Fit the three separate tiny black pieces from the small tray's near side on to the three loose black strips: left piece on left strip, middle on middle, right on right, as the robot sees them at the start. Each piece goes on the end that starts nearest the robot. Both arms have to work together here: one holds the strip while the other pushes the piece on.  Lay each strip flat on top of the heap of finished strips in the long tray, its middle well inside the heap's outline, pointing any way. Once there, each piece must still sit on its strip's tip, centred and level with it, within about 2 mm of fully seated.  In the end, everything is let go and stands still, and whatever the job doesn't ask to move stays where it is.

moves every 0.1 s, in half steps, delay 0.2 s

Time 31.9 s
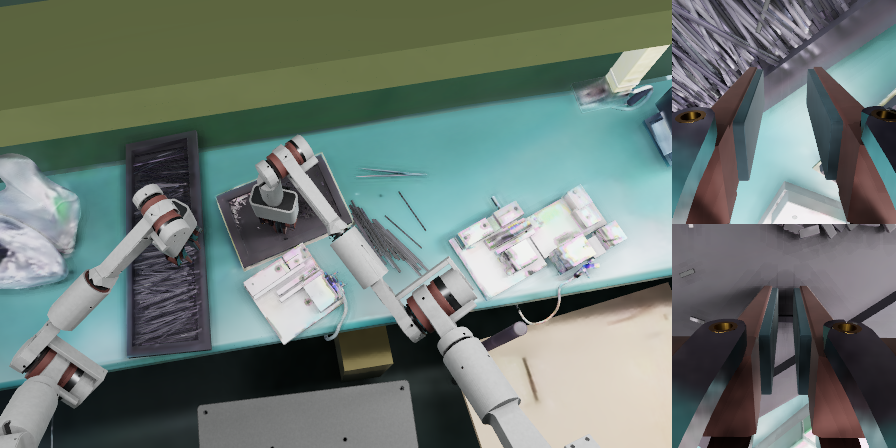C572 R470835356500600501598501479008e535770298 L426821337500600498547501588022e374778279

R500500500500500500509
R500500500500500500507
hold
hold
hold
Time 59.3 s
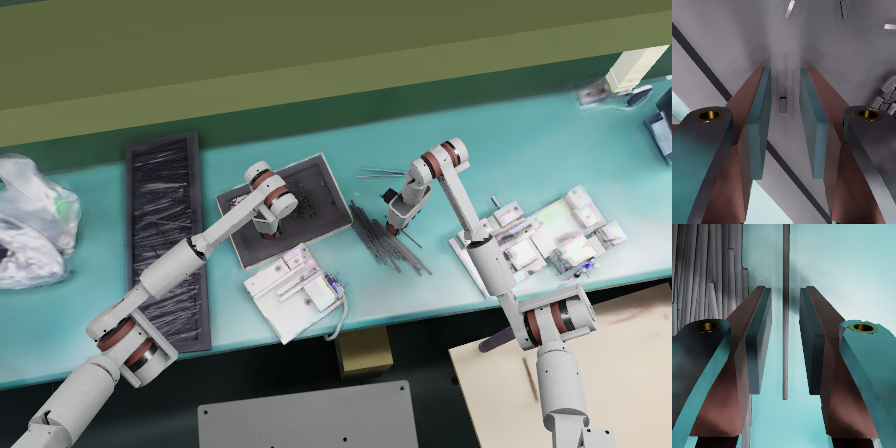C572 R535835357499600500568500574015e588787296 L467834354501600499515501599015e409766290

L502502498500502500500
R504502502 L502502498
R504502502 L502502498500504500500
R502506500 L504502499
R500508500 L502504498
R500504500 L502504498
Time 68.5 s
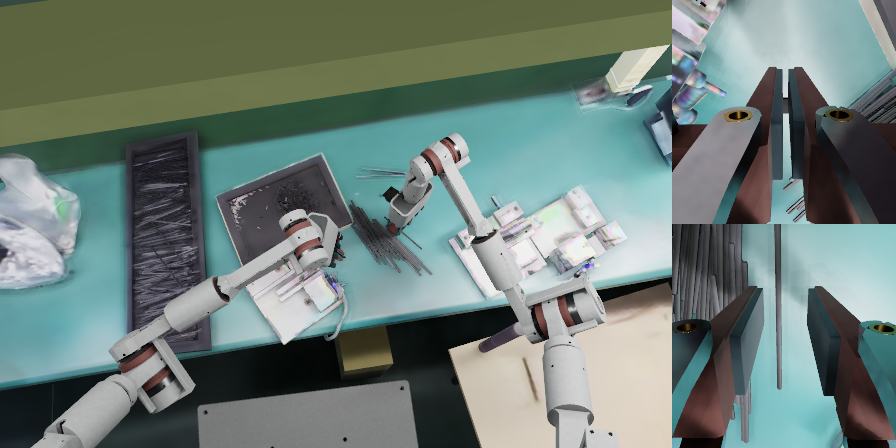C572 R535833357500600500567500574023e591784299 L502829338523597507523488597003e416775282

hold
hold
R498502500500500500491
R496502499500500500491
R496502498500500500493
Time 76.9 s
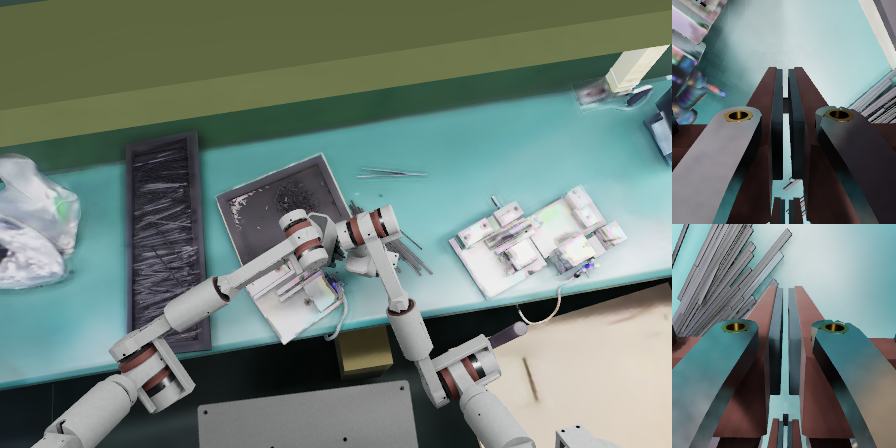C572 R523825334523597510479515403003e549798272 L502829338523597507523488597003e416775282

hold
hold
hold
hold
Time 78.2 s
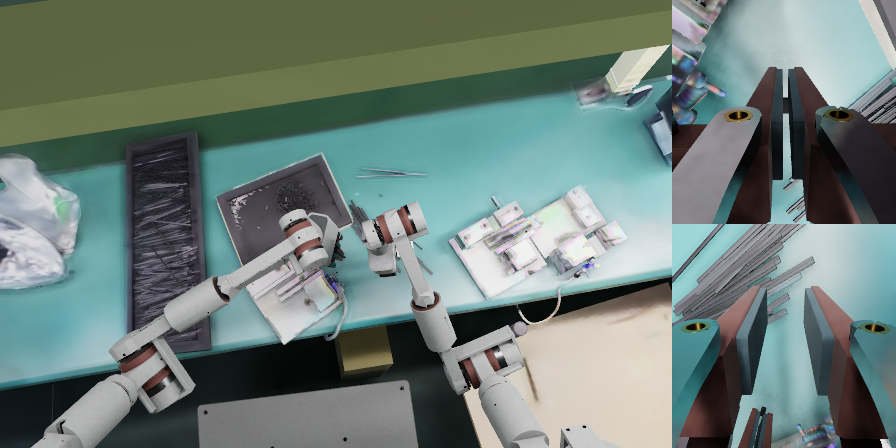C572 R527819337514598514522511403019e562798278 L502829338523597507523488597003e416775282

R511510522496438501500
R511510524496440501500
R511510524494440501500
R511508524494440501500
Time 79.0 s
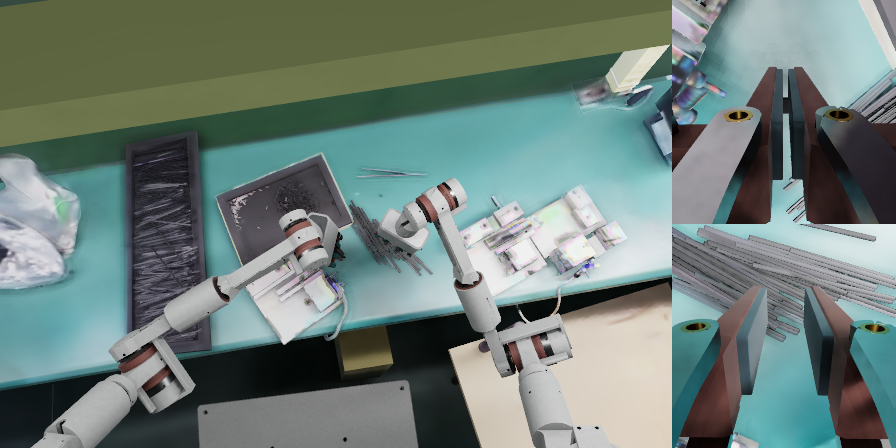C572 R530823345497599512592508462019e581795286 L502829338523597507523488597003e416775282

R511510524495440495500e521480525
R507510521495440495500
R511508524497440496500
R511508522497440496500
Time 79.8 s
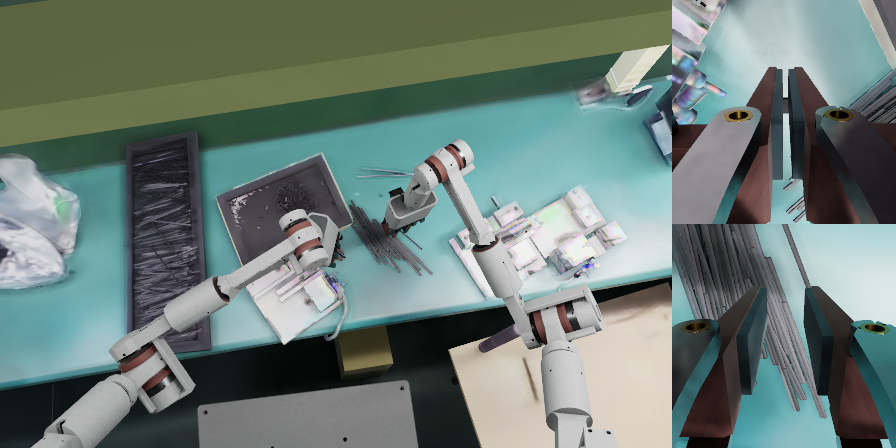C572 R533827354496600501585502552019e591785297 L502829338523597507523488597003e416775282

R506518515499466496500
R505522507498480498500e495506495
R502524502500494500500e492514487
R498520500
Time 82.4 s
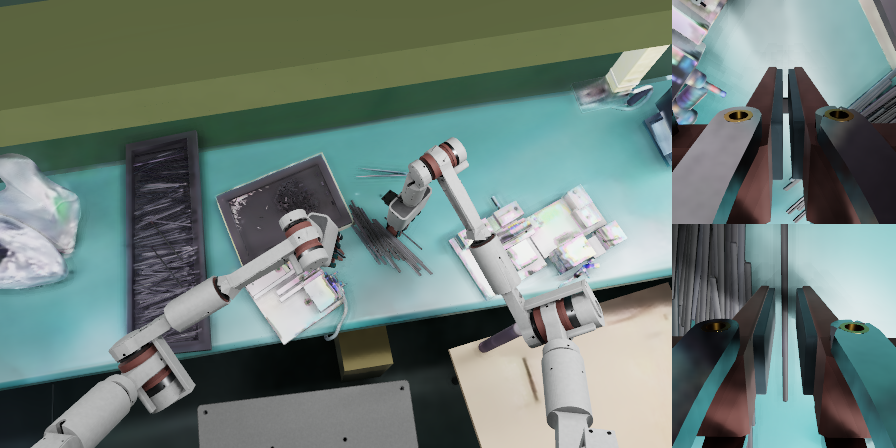C572 R535836356499600500567500574011e591786297 L502829338523597507523488597003e416775282

R502500500
R504500502
hold
R502502500
R504502501
hold
R500502500
R500504500
R500500500
R500500500
R500500500
hold
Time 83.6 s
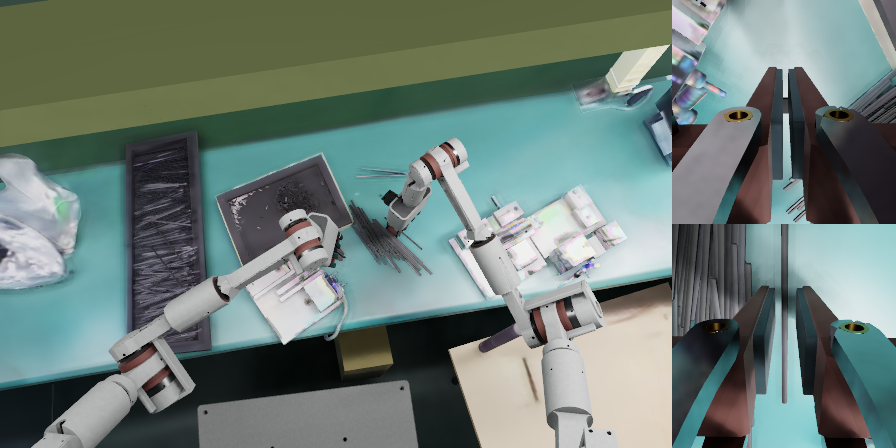C572 R535836356499600500567501574011e591786297 L502829338523597507523488597003e416775282

R500500500500500500495
R500500500500500500495
hold
hold
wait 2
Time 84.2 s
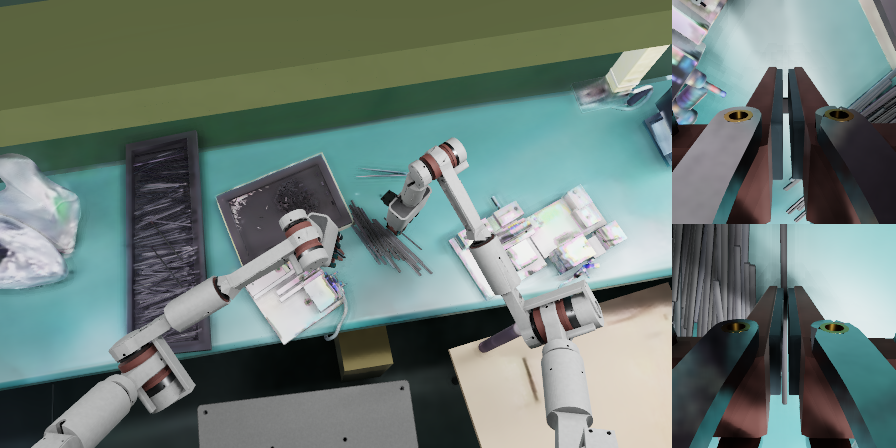C572 R534836356499600500567501574002e591786297 L502829338523597507523488597003e416775282

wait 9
R502502500
R504502502
R503502504
R503500504
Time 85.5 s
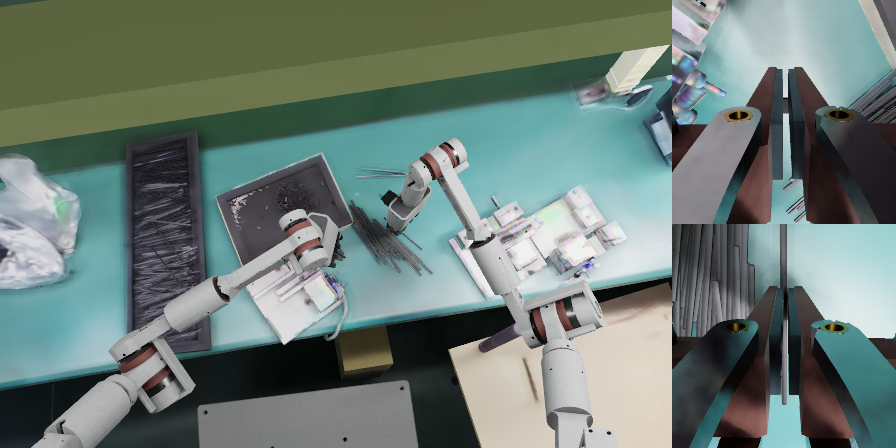C572 R534836356499600500567501574002e591786297 L502829338523597507523488597003e416775282

R504500502
R506500503
R505500505
R503500504
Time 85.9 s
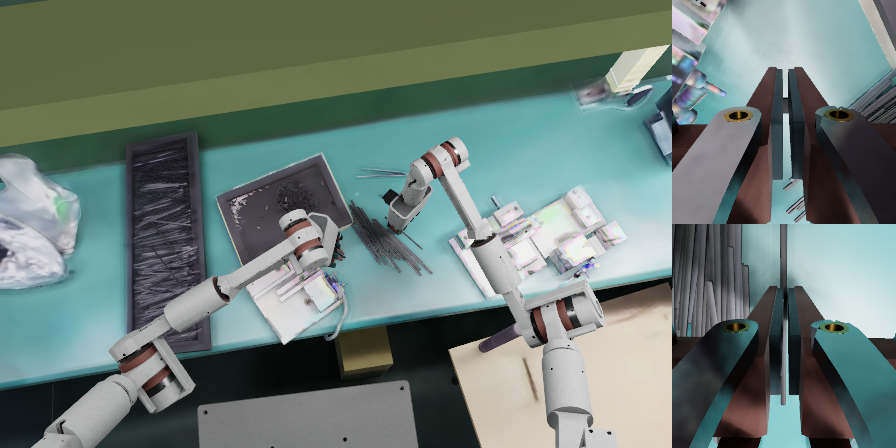C572 R535836357499600500567501574002e591786297 L502829338523597507523488597003e416775282

R504500502
R504500502
R503500504
R503500504
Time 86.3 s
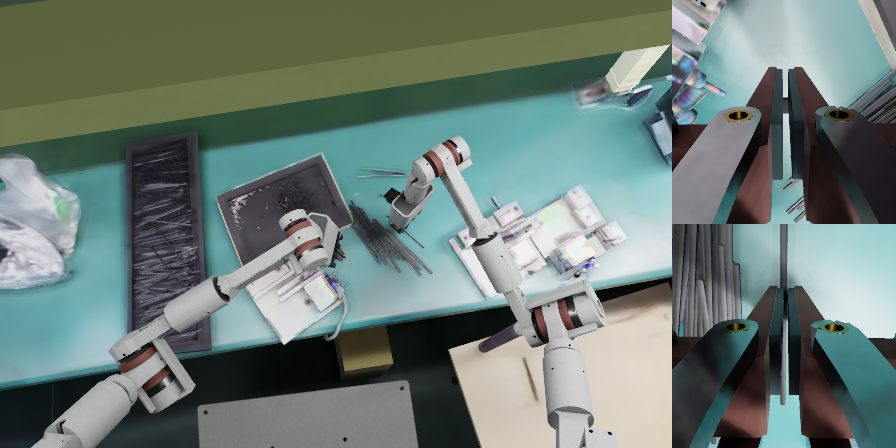C572 R536836358499600500567501574002e592785297 L502829338523597507523488597003e416775282

R503500504
R503500504
hold
Re493504495
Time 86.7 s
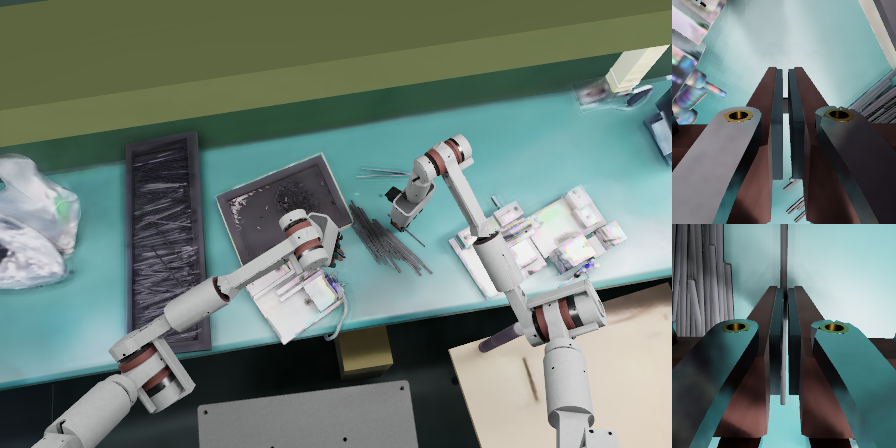C572 R536836358499600500567501574002e592785297 L502829338523597507523488597003e416775282

Re493506495
hold
hold
hold
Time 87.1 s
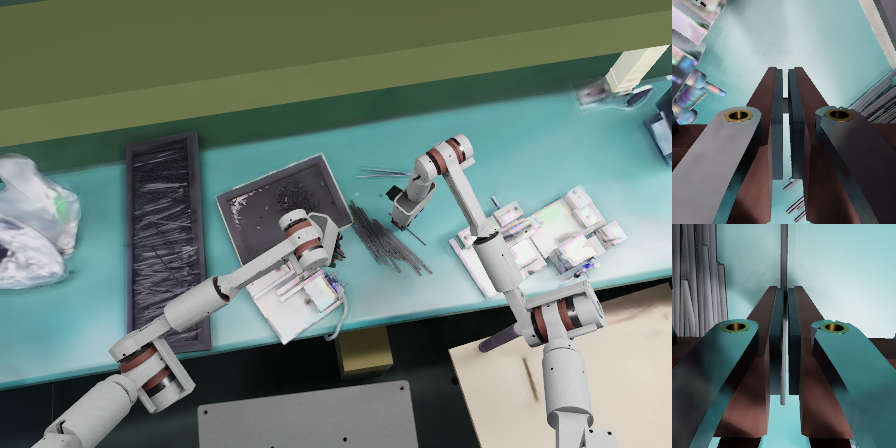C572 R537836359499600500567500574002e591786297 L502829338523597507523488597003e416775282

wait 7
R500498500
R500494500
R500492500
R500490500
R496492499500502500512
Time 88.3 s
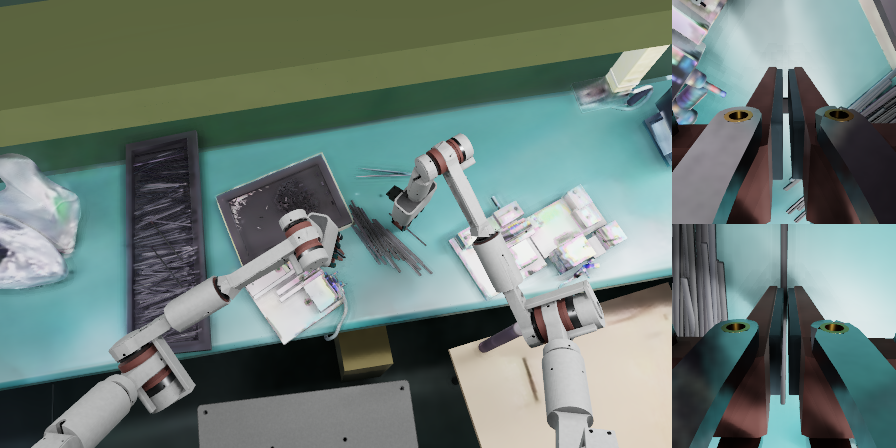C572 R537836358499600500567501574002e591786297 L502829338523597507523488597003e416775282

R492494497500502500512
R494498497500502500508
hold
hold
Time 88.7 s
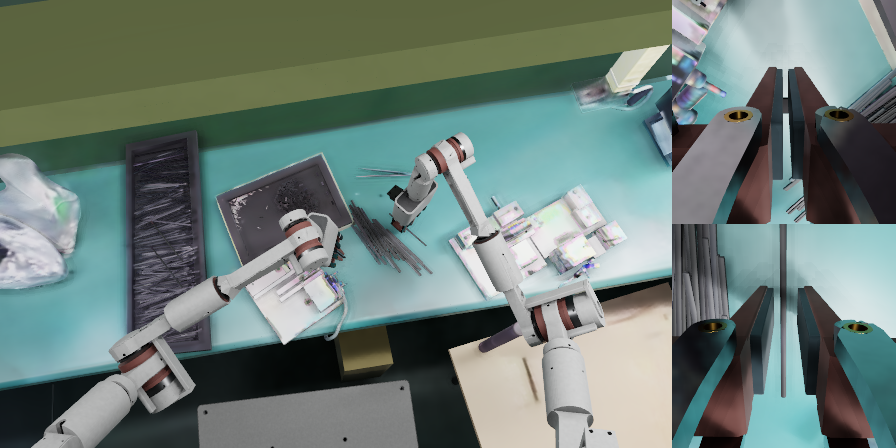C572 R537835358500600500568500573013e591785297 L502829338523597507523488597003e416775282

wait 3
R502502498
hold
R502502498
R502502498500498500500
R502504500
R500504500
hold
R500504500
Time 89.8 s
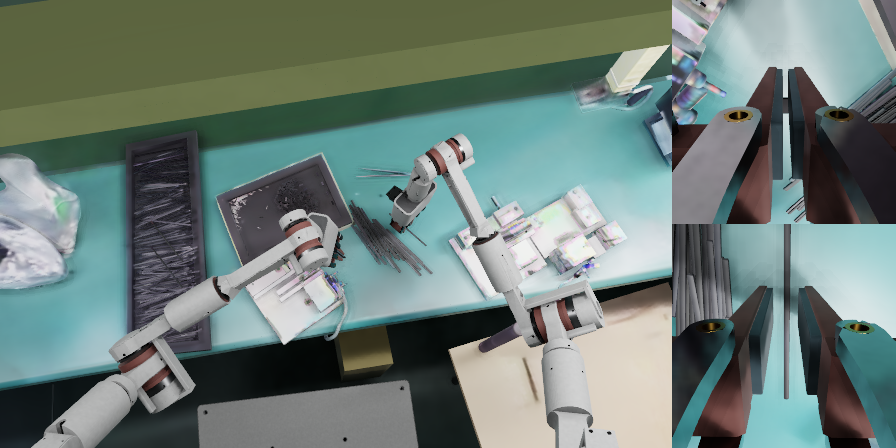C572 R537835358499600500568500574013e591786297 L502829338523597507523488597003e416775282

R500504500
R500504500
R500506500
R502506500
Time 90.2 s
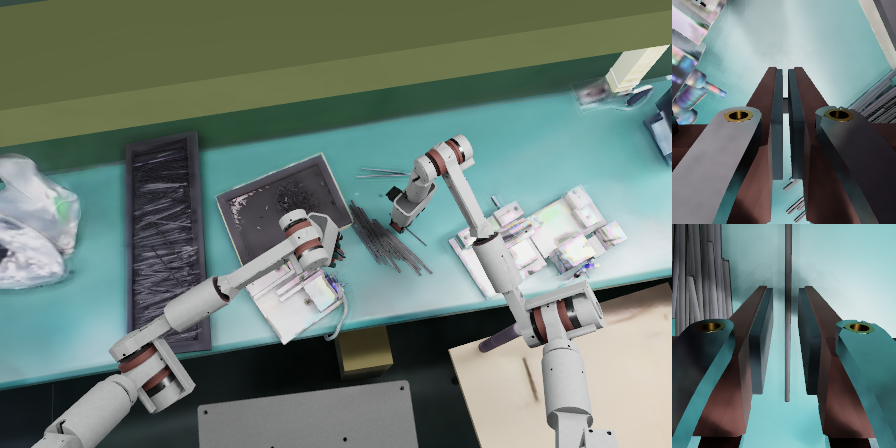C572 R537836358499600500568500574013e591786297 L502829338523597507523488597003e416775282

R502506498
R500504500
R500500500
hold
R500500500
R500498500
R500496498
hold
R500500500
R500502500
R500502500500500500493
R500500500500500500493
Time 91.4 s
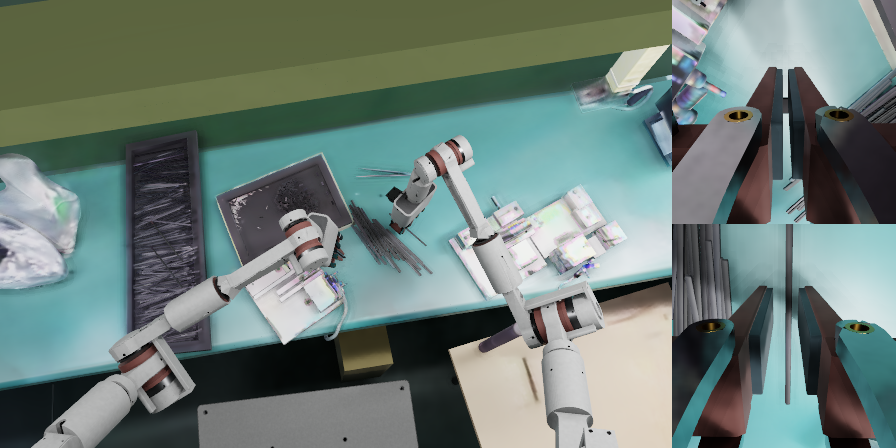C572 R537836358499600500568501574013e591786297 L502829338523597507523488597003e416775282

hold
hold
hold
hold
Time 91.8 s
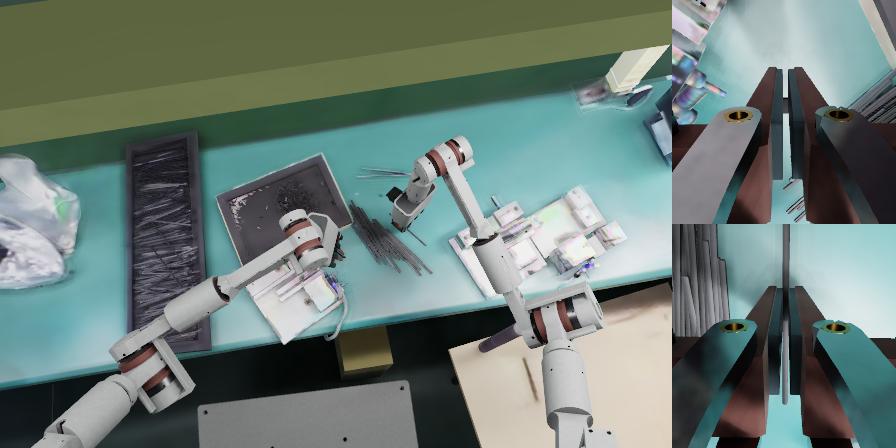C572 R537836358500600500568500574003e591786297 L502829338523597507523488597003e416775282

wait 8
R500498500
R500496500
R500494500
R500492500
R500486500
R500482502
R500490502
hold
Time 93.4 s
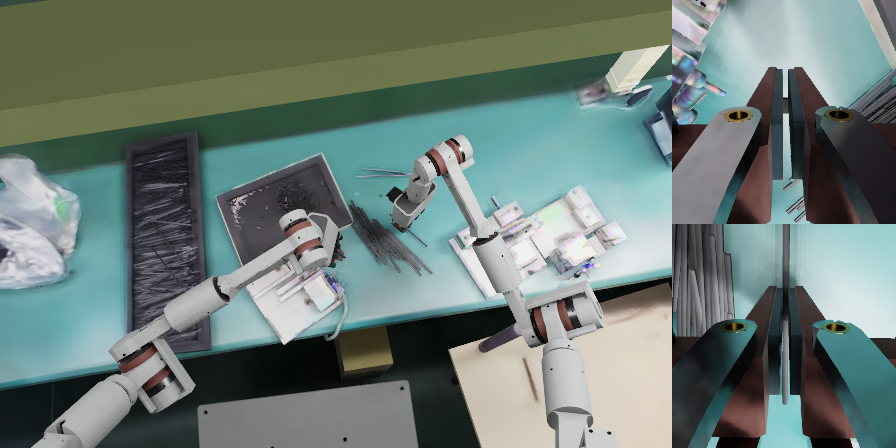C572 R537834358500600500567500574003e591786297 L502829338523597507523488597003e416775282

hold
hold
R500496500
R500494500
R500492500
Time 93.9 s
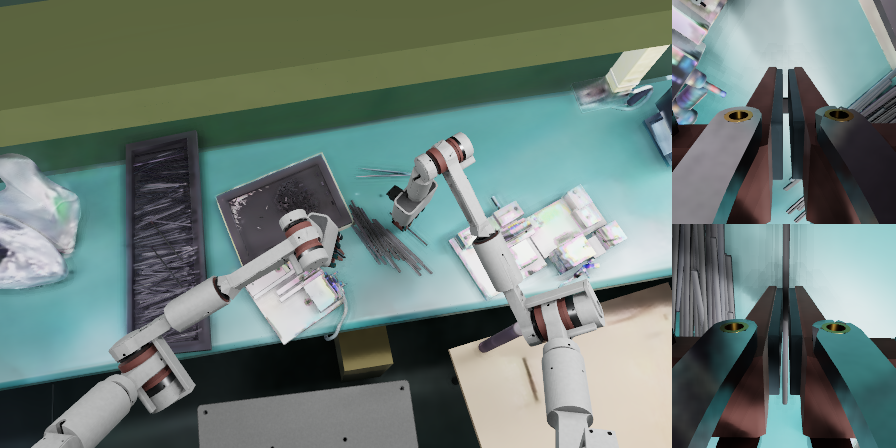C572 R537834358500600500567500574003e591785298 L502829338523597507523488597003e416775282

R500490500
R500482500500502500500
R500474500500504500500
R497476496502520502500
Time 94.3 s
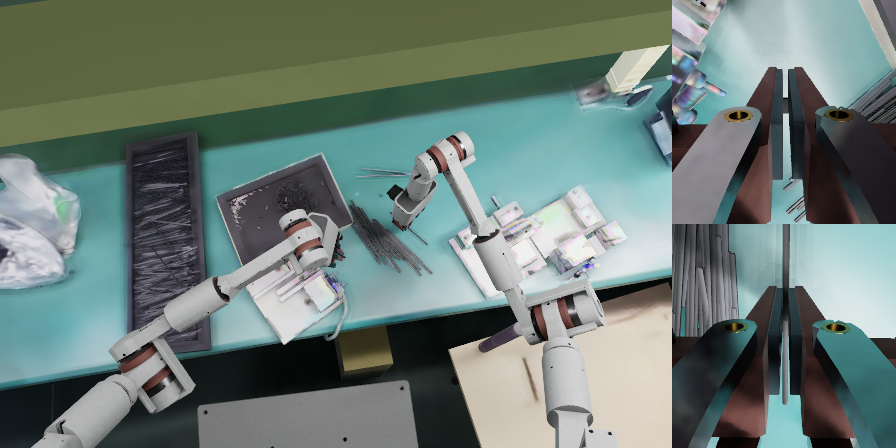C572 R537831358500600500568500573003e591785298 L502829338523597507523488597003e416775282

R493482489501534504500
R490490481501550506500
R487492476503562506500
R487496474503564506500e467536459
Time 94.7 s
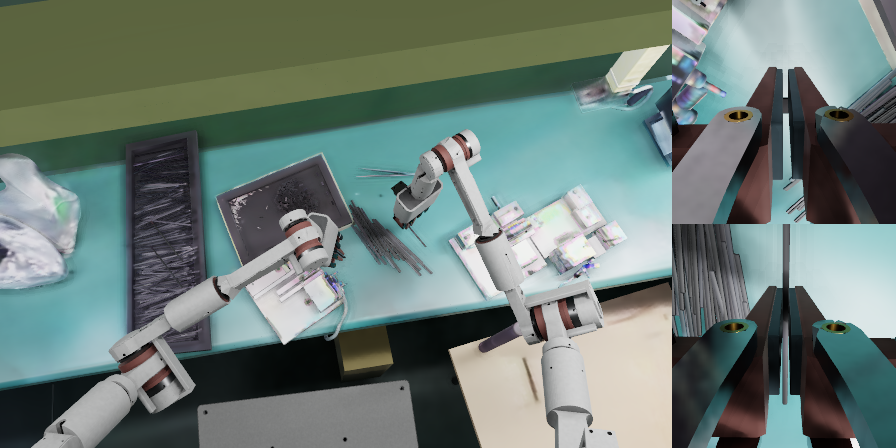C572 R537827356497600501585502553003e589786296 L502829338523597507523488597003e416775282

R487496474503566504500e463536459
R483496472505566505500
R485496474505566505500
R487498472505566505500
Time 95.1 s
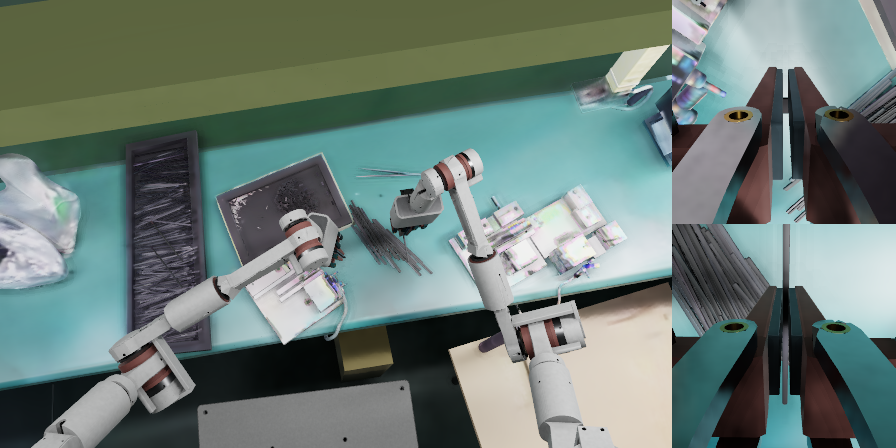C572 R534825351496600507600504505003e583793289 L502829338523597507523488597003e416775282

R485496472506566503500
R483496472506566503500
R483496474508566503500
R485496474508566501500
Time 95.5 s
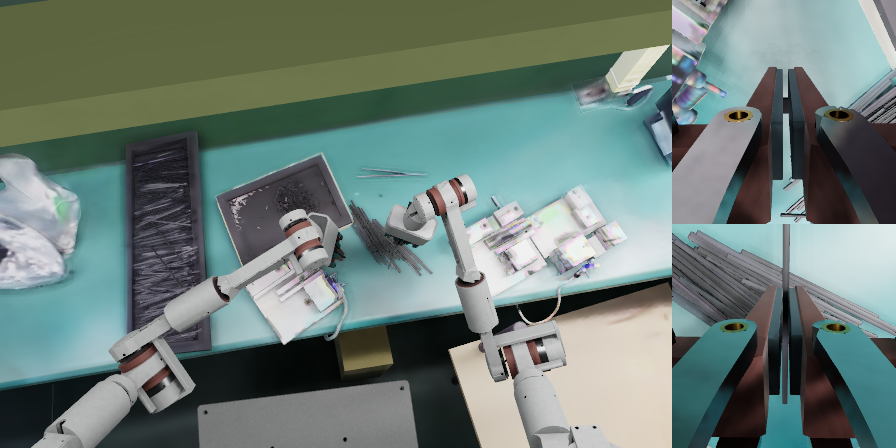C572 R532824346499599513589507455003e575798281 L502829338523597507523488597003e416775282

R485496472506566499500
R485496472506566499500
R485494474506566499500
R485494474504566497500
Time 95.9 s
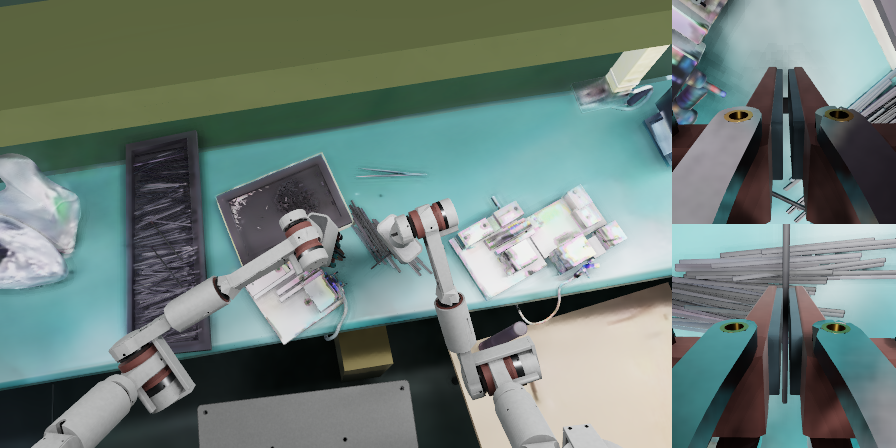C572 R530824341507598517555511417003e564800274 L502829338523597507523488597003e416775282

R483494472504566497500
R483496476504562497500
R483500478502558496500
R480506485500546498500
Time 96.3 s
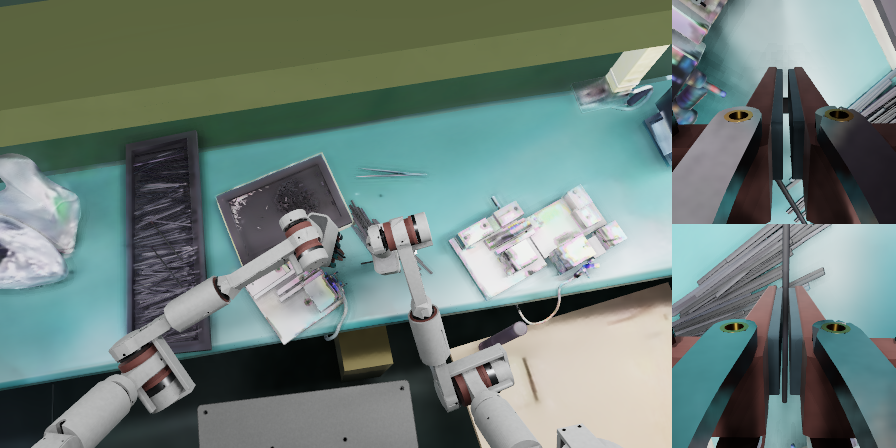C572 R528822336518597515508514401003e552800270 L502829338523597507523488597003e416775282

R479510493500534498500
R486510498500520498500e500496512
R488508500500508500500e516498518
R498504504
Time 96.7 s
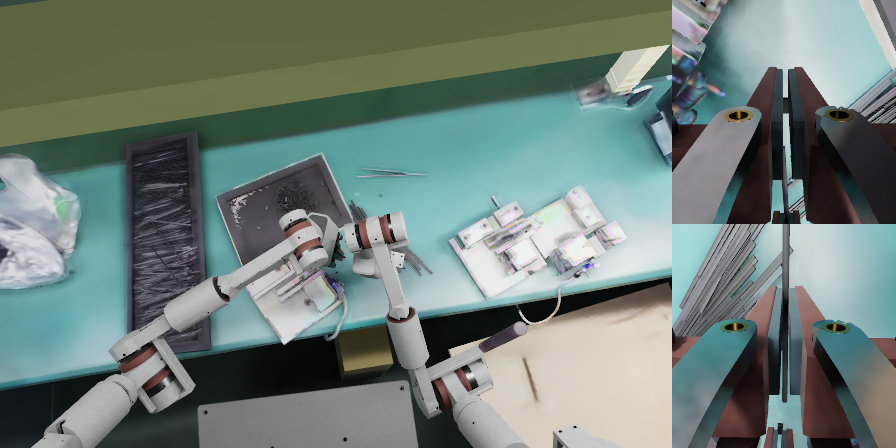C572 R523824333522597510481514403003e546798268 L502829338523597507523488597003e416775282

hold
R498500502
R496500501e514498514
Re516500514
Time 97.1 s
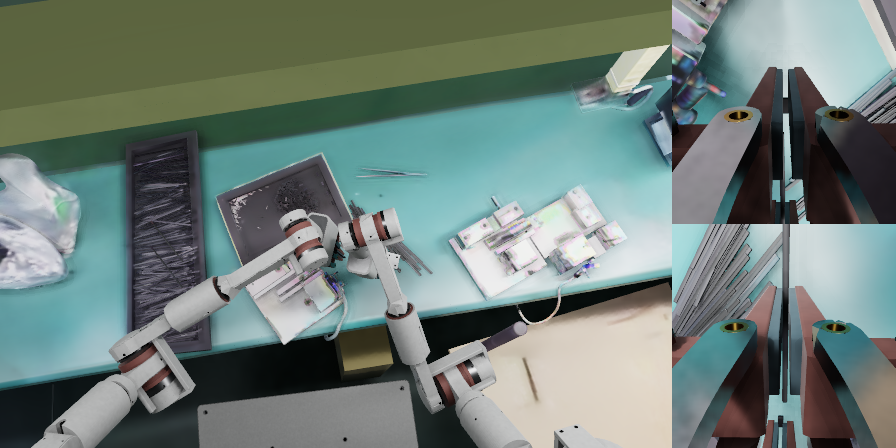C572 R523825334523597509480514403003e547798270 L502829338523597507523488597003e416775282

R504500502
hold
hold
hold
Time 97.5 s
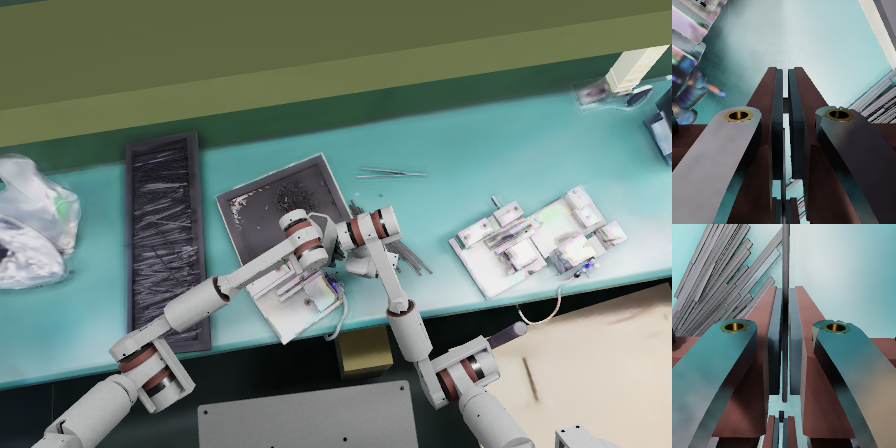C572 R523825334522597509480514403003e549798272 L502829338523597507523488597003e416775282

hold
R500500502
R501502504
hold
Re515500512
Re515500512
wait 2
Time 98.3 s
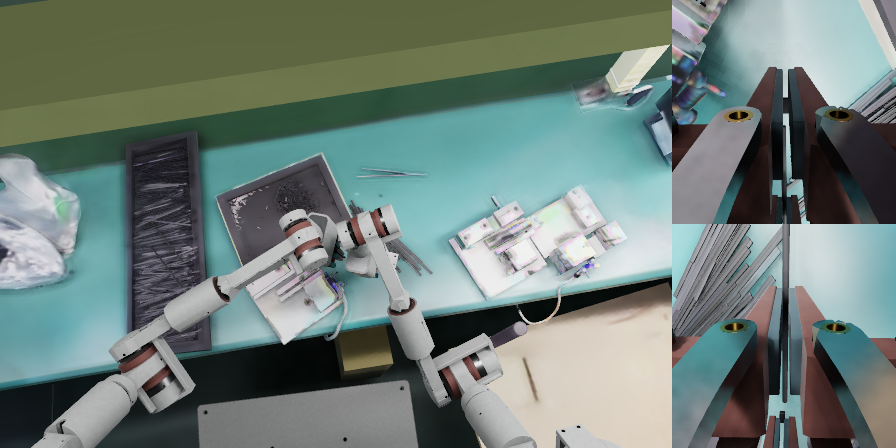C572 R523825334522597510480514403003e550798273 L502829338523597507523488597003e416775282

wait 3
L502500500
L506500499
L506498499
L506498499
L506498499
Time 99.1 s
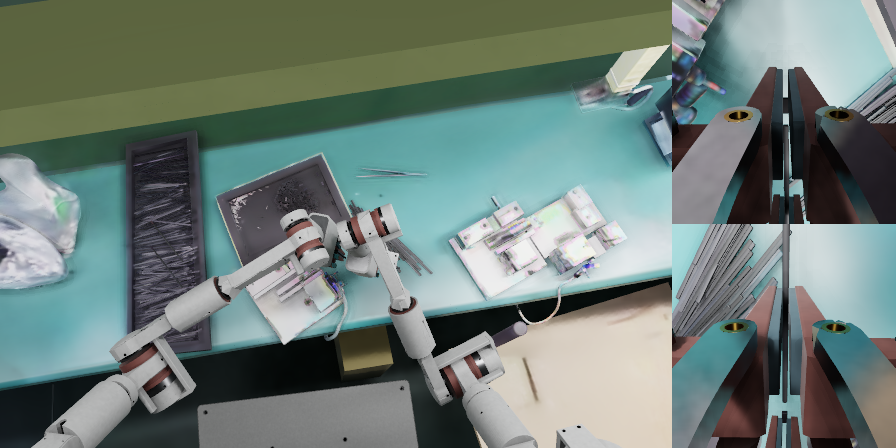C572 R523825334522597510480514403003e550798273 L503828338523597507523488597003e417775282

L508498499
L508500499
L506500497
L504500499
